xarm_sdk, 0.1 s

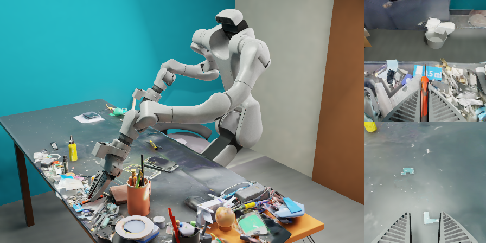R 179 -396 55, 59 -14 -80, -23 -97 0, 44. L 611 142 35, 61 3 -79, 5 -100 0, 11. Base. Camera 1061 1448 830, -52 -78 -34, -84 55 0
right.set_servo_cartesian([179.3, -395.9, 55.0, -179.8, -37.3, -13.4])
right.set_gripper_position(312)
left.set_servo_cartesian([611.4, 142.5, 34.9, -179.9, -37.5, 3.0])
left.set_gripper_position(75)
base.move(0.0, 0.0, 0.0)

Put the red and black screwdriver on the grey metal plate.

right.set_servo_cartesian([178.7, -396.6, 54.5, -179.8, -37.3, -13.4])
right.set_gripper_position(315)
left.set_servo_cartesian([609.5, 138.5, 32.7, -180.1, -37.4, 3.0])
left.set_gripper_position(43)
base.move(-0.2, -0.2, 0.0)
